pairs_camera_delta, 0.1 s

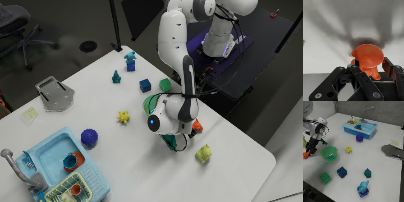R 219 137 1062, 62 14 77, -47 -72 51, 49. Camera 989, 0 -56 -83

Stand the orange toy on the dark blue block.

position x=-4 y=-30 z=-31 rotation rx=+2.3 ry=-5.3 rz=+7.9 grip=-40
